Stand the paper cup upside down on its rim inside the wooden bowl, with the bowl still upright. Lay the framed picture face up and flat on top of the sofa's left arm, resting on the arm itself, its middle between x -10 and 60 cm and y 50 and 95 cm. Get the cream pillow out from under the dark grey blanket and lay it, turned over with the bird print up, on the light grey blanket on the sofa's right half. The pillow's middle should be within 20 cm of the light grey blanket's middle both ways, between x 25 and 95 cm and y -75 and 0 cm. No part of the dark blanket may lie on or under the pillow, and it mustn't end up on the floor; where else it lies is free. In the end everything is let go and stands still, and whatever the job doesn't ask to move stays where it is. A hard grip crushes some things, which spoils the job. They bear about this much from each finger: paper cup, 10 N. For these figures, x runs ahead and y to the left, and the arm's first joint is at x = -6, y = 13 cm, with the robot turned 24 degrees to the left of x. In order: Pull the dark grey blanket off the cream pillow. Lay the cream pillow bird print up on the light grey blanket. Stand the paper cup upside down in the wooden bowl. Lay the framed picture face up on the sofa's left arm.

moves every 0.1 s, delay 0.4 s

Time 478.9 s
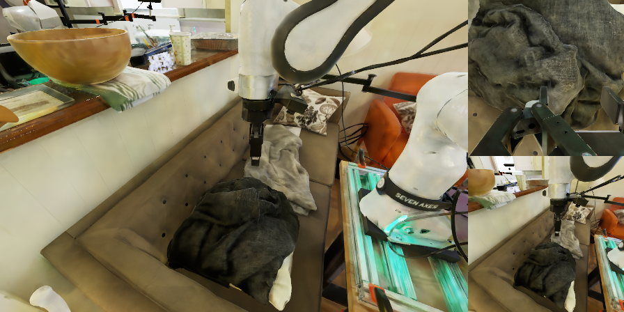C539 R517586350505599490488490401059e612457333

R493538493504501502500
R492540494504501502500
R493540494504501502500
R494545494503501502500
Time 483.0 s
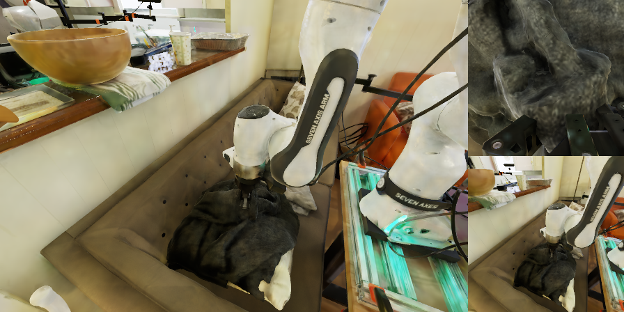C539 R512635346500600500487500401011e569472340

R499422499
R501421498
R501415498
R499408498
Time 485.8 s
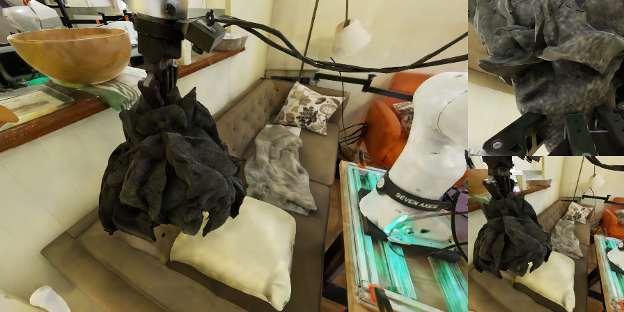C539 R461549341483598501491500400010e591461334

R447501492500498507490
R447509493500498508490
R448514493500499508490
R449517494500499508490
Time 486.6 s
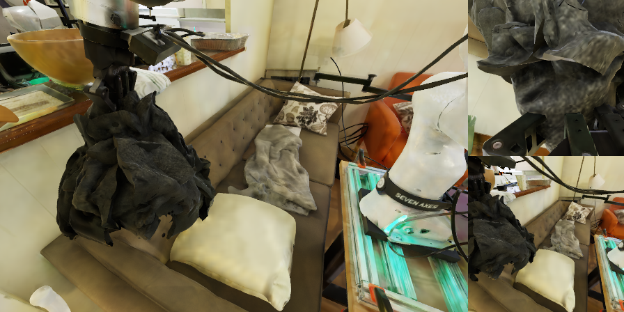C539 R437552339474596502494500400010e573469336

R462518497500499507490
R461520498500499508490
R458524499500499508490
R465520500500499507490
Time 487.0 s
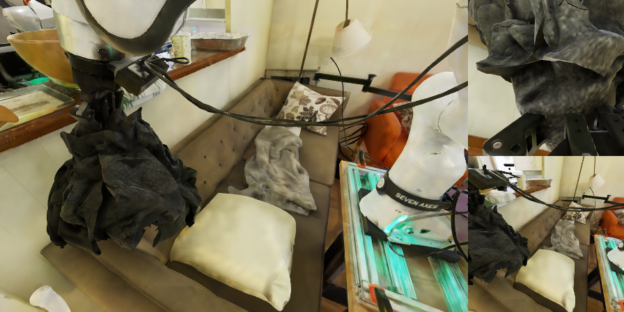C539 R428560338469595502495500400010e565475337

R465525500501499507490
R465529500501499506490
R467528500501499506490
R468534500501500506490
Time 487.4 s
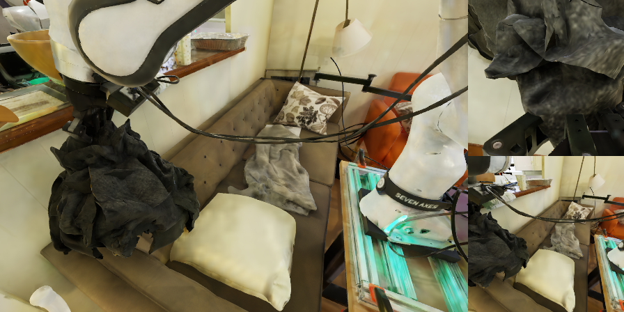C539 R419568338464593501496499400010e559480337

R469538501501500505490
R474531501501500505490
R477534502500500504490
R481535502
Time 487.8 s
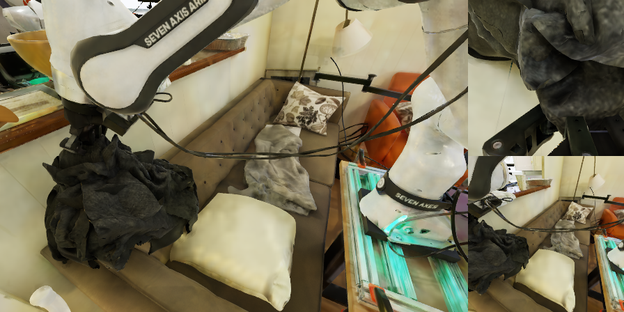C539 R411578338460592501497499400010e552488338

R484536503
R486527503
R487522502
R488518501
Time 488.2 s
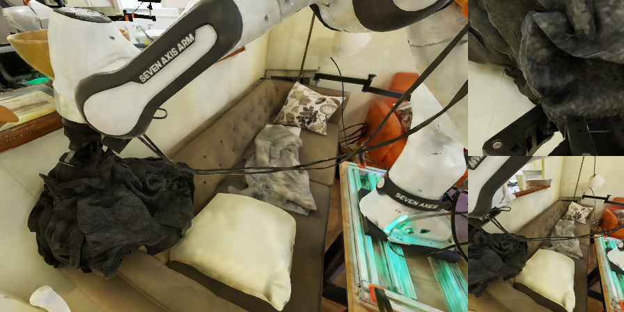C539 R406586337458591500497499400010e547495338

R489518500
R490519501
R490519501
R490519502
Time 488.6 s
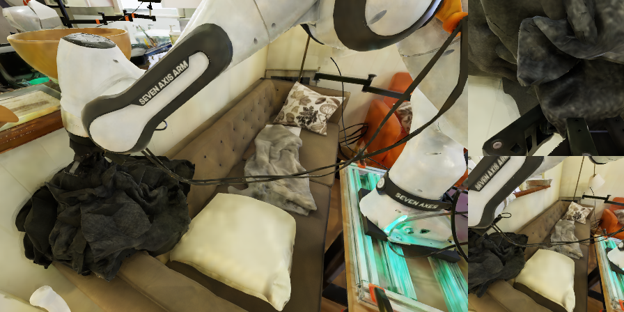C539 R404594338458591500497499400010e544501338

R490518503
R490518504
R490515505
R491513506502500502540
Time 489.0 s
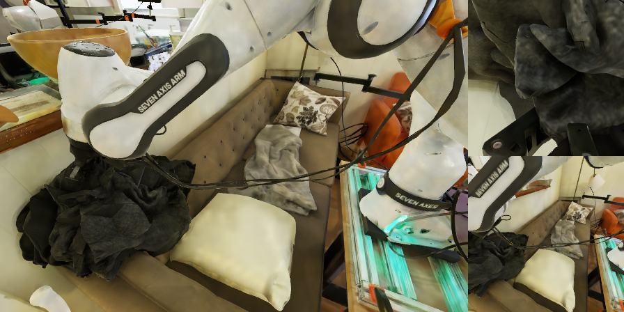C539 R403597337458591500497498400010e543503338

R492512507502500502540
R493511507502500502540
R495510505501500502538
R496509502501500501529
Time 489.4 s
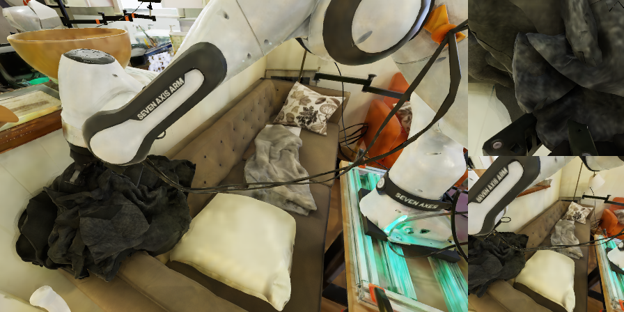C539 R403599336458591500497498400010e542505337

R497508501501500501520
R498505499500500501510
R499502497
R501500498
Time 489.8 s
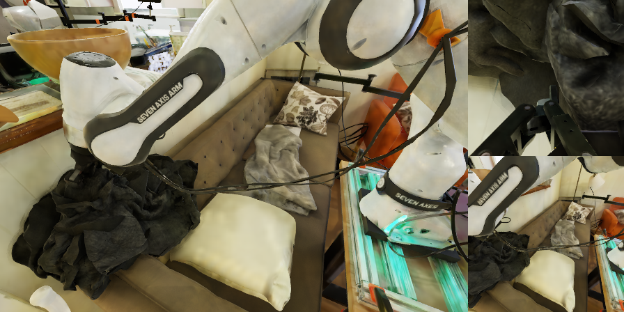C539 R401600338457590501497499400045e541506337

R502498499
R502498500
R502498500
R502499500
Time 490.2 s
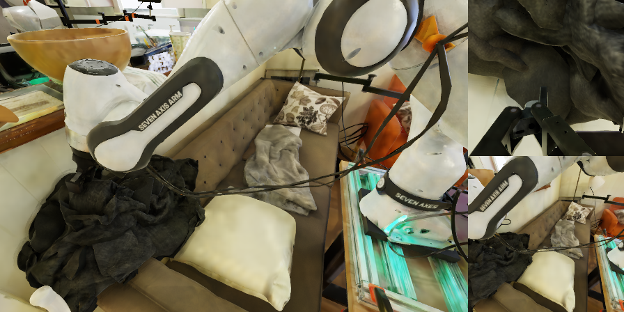C539 R400603338456590501497500400060e540508337

R502499500
R502499500
R502499500
R502499500
R502499500
R502499500
R502499500
R502499500
R502500500
R503500500
R503501500
R503501500
R503501500
R502500500
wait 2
R512480499501499499500
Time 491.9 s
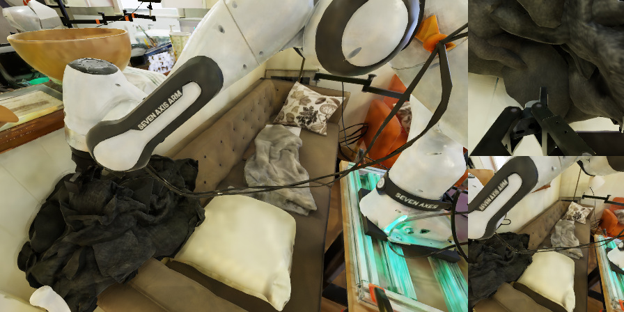C539 R400602338456590501496499400060e541508337

R522461499
R535456497501495497470
R545459496502492494470
R549470495502490493474
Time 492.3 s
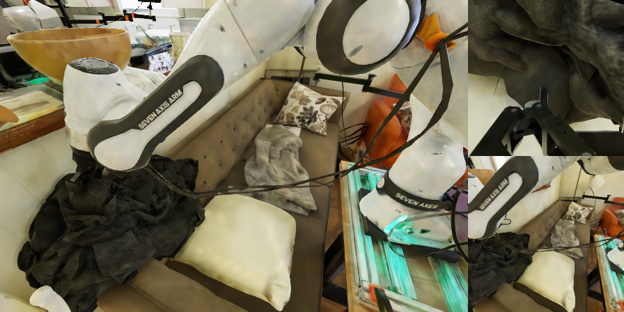C539 R401602338456590501496499400060e541506337

R553482493502487491484
R554490491502485490494
R555494490502484489500
R554493490502483489500
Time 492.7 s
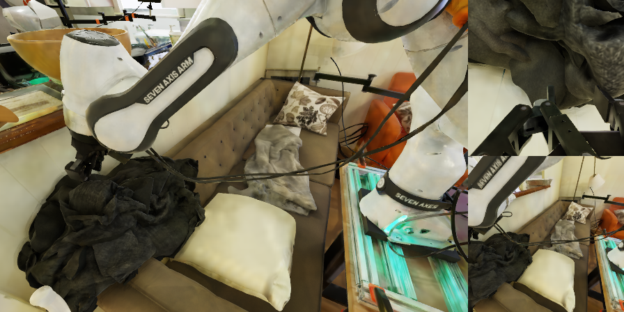C539 R407591338457590501499501400041e547496337

R554492490502483490500
R553490490502483490500
R553491490502482490500
R552492490502482490500
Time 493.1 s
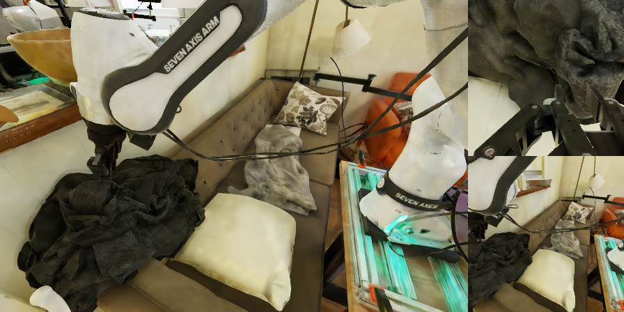C539 R422587336466594498511502401029e555485339

R549492490502483491500
R547496489503482491500
R547499488504482491500
R541501488503483492500
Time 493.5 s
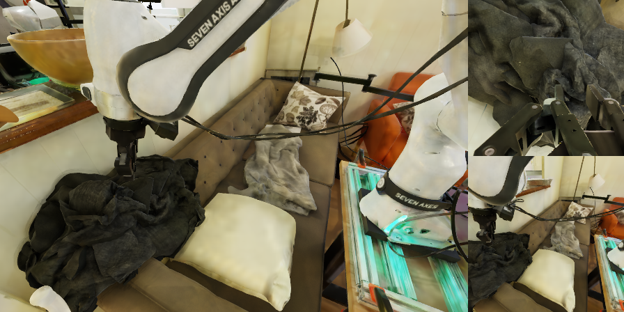C539 R438586333478597496526502404029e562478339

R539505487504482493500
R538509486505481493500
R533510487505482494500
R531514487507482494500
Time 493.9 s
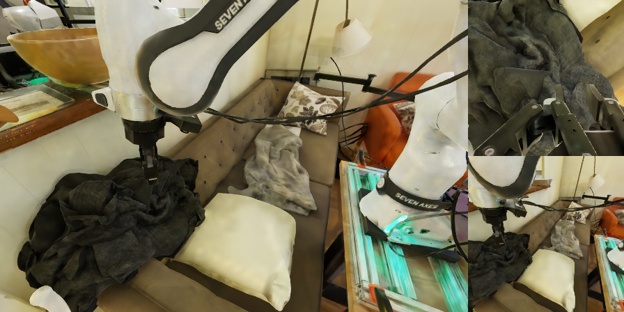C539 R453587330489599496541501409029e569472338

R529517486508481495500
R526518485508481495500
R525520483508481495500
R523522482507481495500
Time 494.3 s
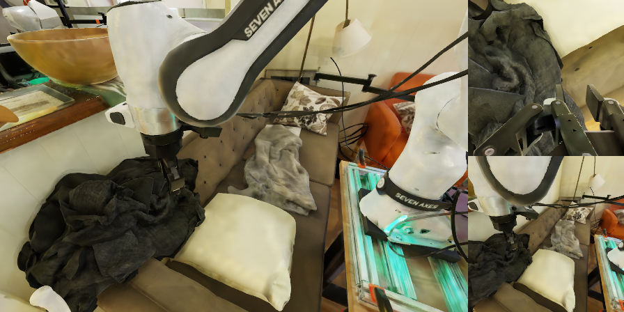C539 R466591325498600498555500416029e572470336

R521522482507481496500
R521523482507481496500
R519525481507481496500
R516524481507482497500
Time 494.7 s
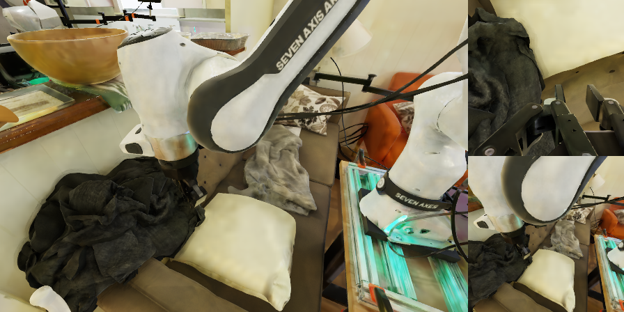C539 R477598321505600505567501426029e573469334

R506519484505486498500
R501517486504488499500
R497515487503489500500
R496514488503490500500
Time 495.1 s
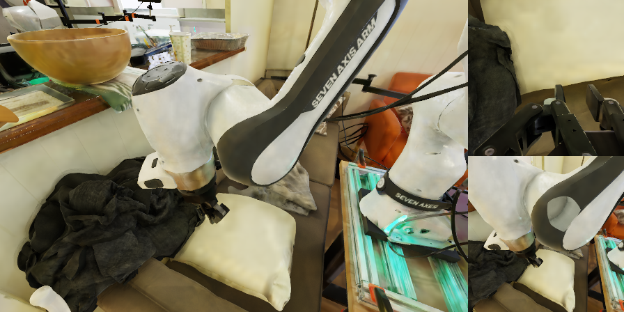C539 R488606316510599513578500438029e573469332

R495513488502491500500
R493511488502492501500
R491509489501493501500
R490508489501493501500
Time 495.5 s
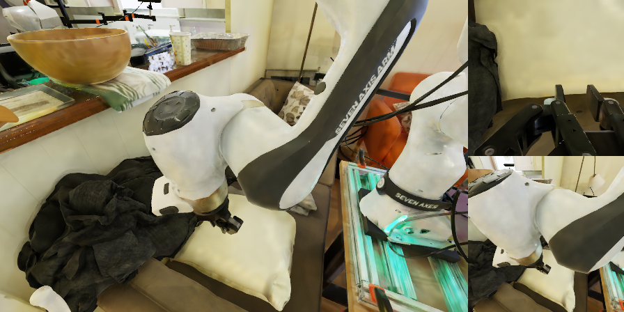C539 R494611313513597519584499446029e572470330

R489508489501494502500
R489508489501494502500
R488507489501494502500
R486506490500495502500
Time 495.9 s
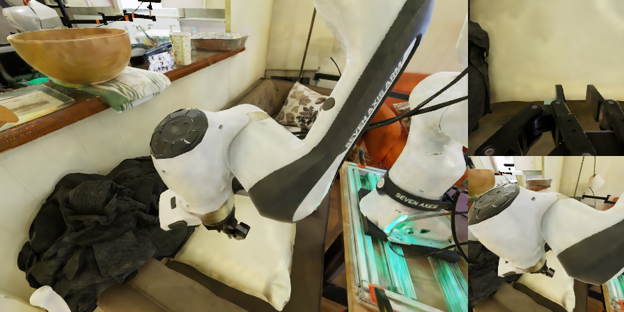C539 R497614312514597521587498451029e571470329

R484504491500496502500
R483503492500497503500
R482502492500497503500
R482502492500497503500
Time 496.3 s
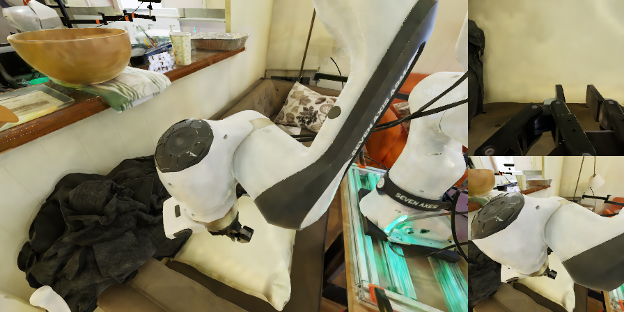C539 R499616311514596523589498454029e571471329

R484502492500498502500
R486502494
R490502496
R495501498
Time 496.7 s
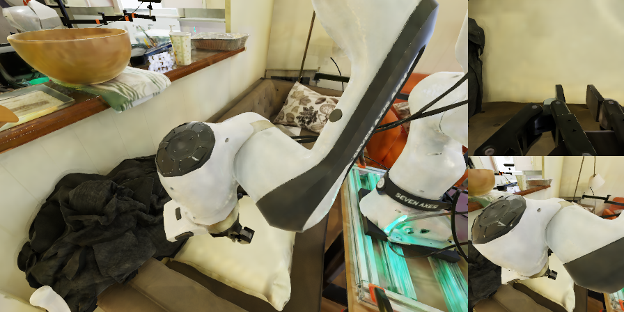C539 R499616310513596524590498456029e570471328

hold
hold
R502498501
R502498502
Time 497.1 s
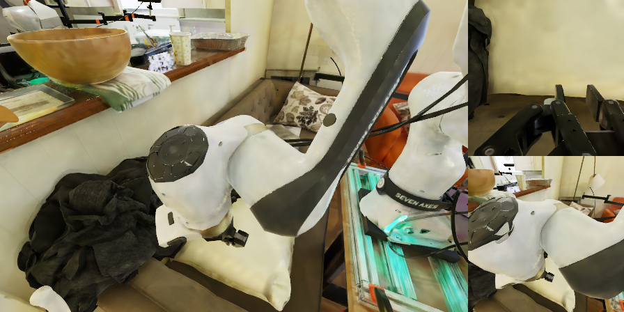C539 R495617308512597523591500458029e568472328

R502498502
R502498502
R502498502
R502498502
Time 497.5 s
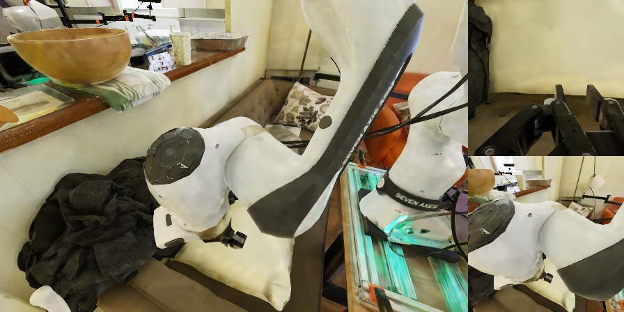C539 R495617308512597523590500457029e568473328

R502498502
R501498501
R501498501
R501498501
R501513504
R501528507
R502542509
R501542507
R501549505
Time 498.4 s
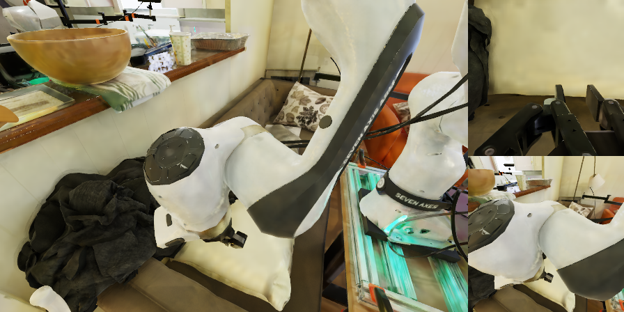C539 R495617309512596524590500457029e567473328

R499551505
R498554505
R496543503
R495541502
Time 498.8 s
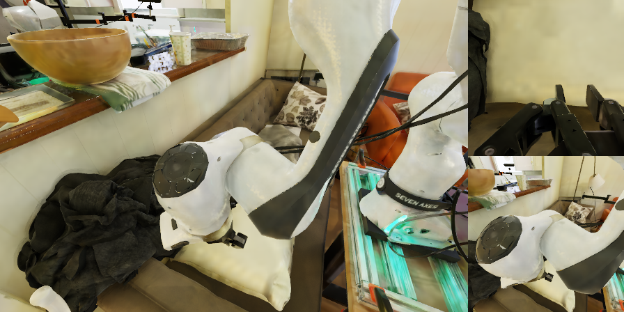C539 R495623311512596526590500457029e564475329

R494538502
R494536502
R495533502
R495530501
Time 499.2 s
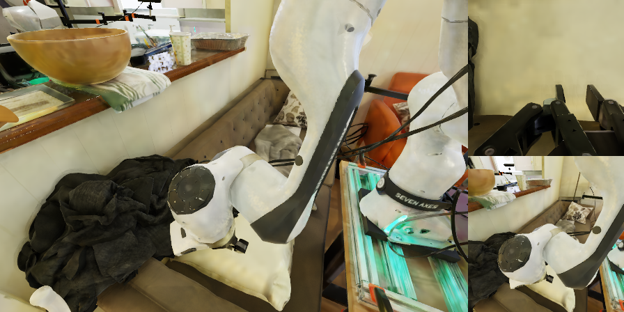C539 R497635314513596525590499457029e558481329

R496527501
R497525500
R497524500
R498523500
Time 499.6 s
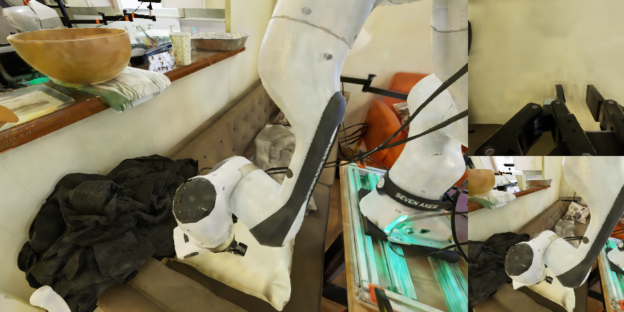C539 R497643316513596525590499457029e553486329

R498523500
R498524501
R498521500
R498519500
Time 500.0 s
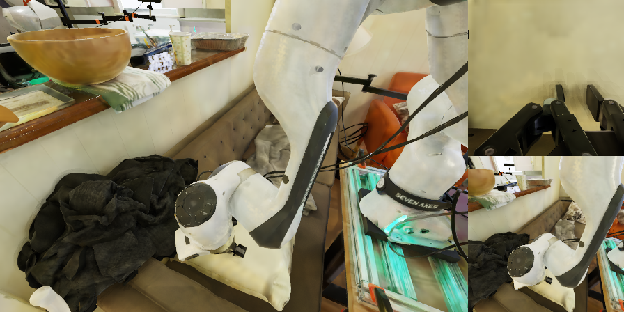C539 R497646316513596525590499457029e552488329

R498516499498501501470
R498514499498501501470
R498514498498501501474
R498514498498500501484
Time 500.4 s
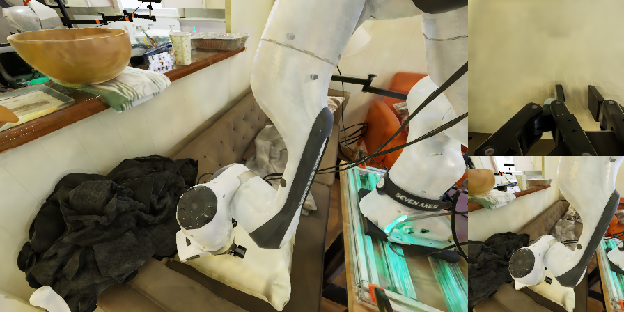C539 R497649317513596525590499457029e550490328

R498512498498500501487
R499510498499500501487
R499505499499500501487
hold
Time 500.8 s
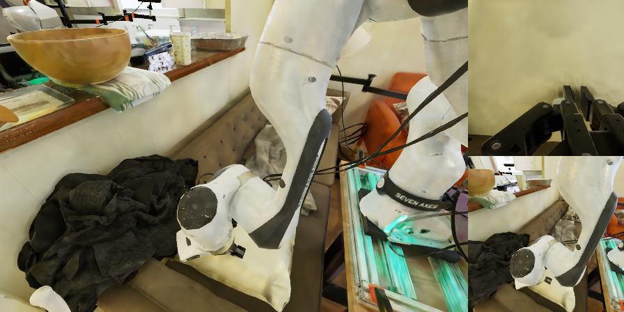C539 R497650317512596525590499457013e550491328

hold
R499498501
R500497500
R500498500
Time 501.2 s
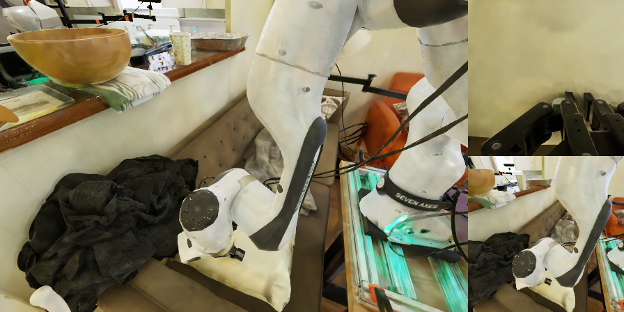C539 R497653316512597523590499456013e548493328

R500498500
R500498500
R500498500
R500498500
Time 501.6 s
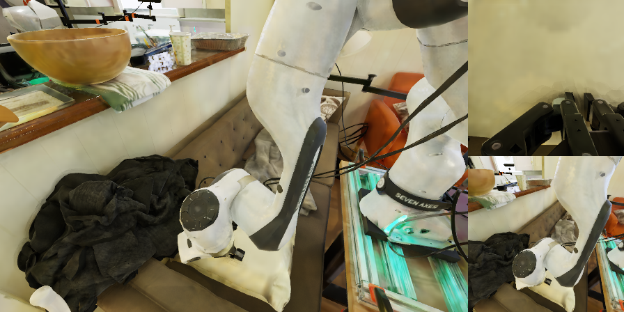C539 R497653316512597523590500456013e548493328

R501498500
R501498500
R501498500
R501498500
R501498500
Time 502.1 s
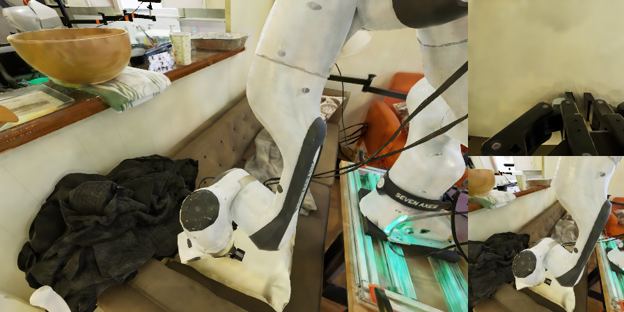C539 R496653316511597523590500456013e548493328

R501498501
R502499501
R502499501
R506485502
R509471504
R512458505499500500490
R516449506
R519445506497500499490
R522445506497500498490
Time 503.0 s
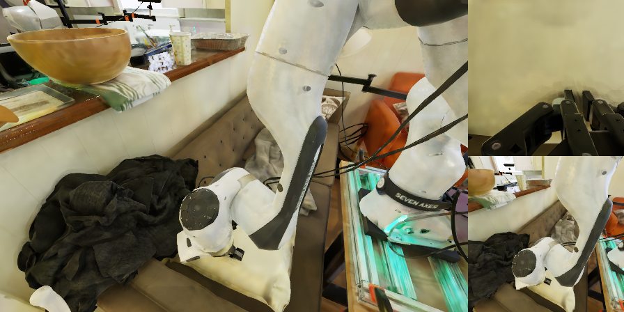C539 R496652316511597523590501456013e549492328

R523445507497500498490
R523444509498500498490
R522442511
R520439513499500498490
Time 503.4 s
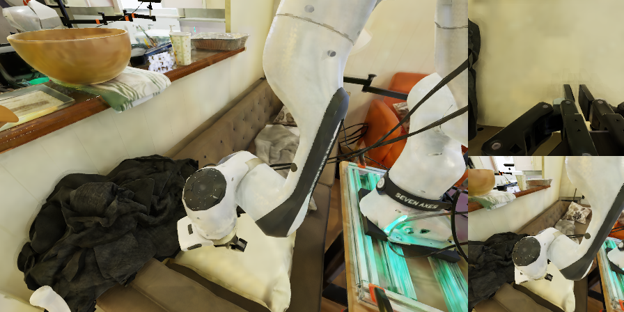C539 R497640317508597522590502456013e556483330

R519438513
R517437512498499500490
R517436508
R516434506498499501490
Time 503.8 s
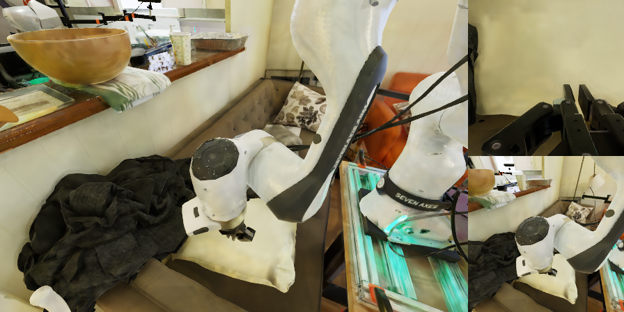C539 R501630317508598520590501456013e565475331

R515432508498500502490
R514430510498500502490
R514428515497501503490
R514426519497501503490
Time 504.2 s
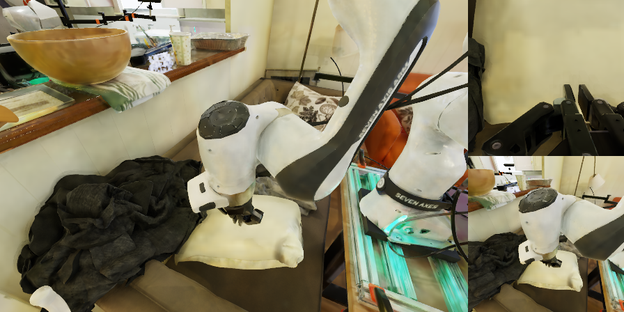C539 R506615321510598518590499456012e579466332

R513423526496503504490
R513420532496504505490
R513418539495505506490
R510436529496503505490
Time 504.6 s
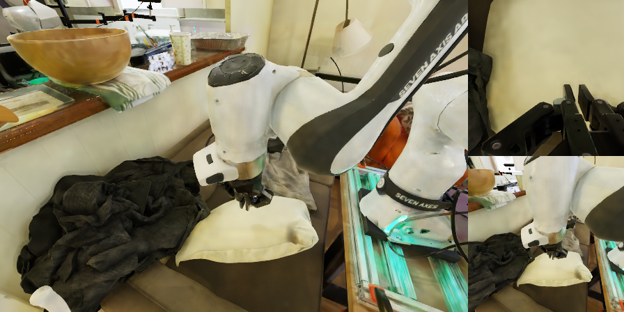C539 R510600324510598516589498454012e594460330

R511436530495504505490
R512439534494505505490
R514436542494507505490
R514440546494508505490
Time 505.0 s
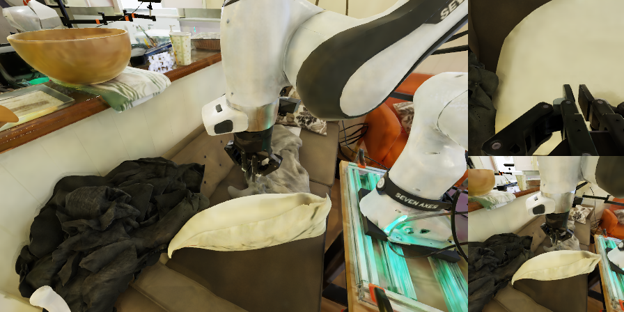C539 R513583333508599512586499450013e611457328

R513445544495508505490
R510452538495508505490
R508459536495508504490
R507463539495509504490
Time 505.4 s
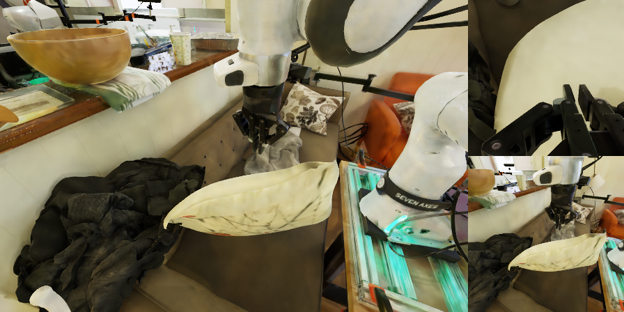C539 R517570344506599509583500444013e623457328

R506465541495510504490
R506468544496511505490
R506471546497511505490
R507473548497512505490
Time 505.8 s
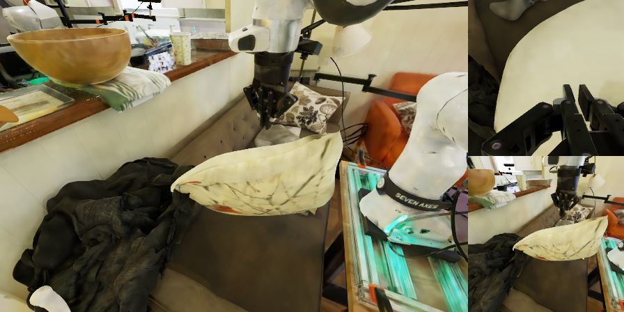C539 R521562355504600506578500437013e631458327

R504475537498508504490
R504476539498509504490
R504477542499509504490
R505479549499511504490
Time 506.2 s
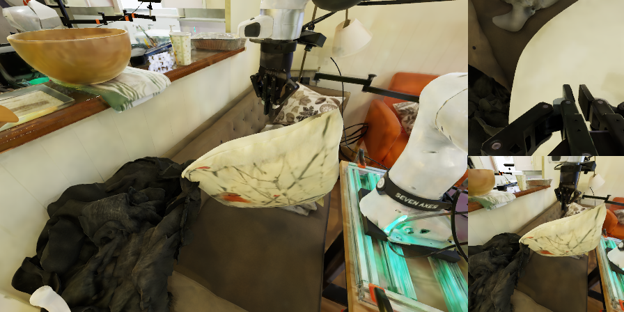C539 R525559367503600502570500429013e632458327

R502480543500509504490
R501482544500509504490
R500484545500508503490
R502486549499510503490
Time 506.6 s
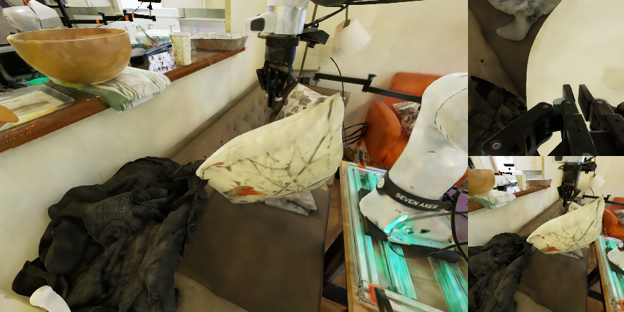C539 R529558377501600500562499421012e633459327

R500487542500508502490
R500488545500508502490
R500488547500508502490
R501487552500510503490
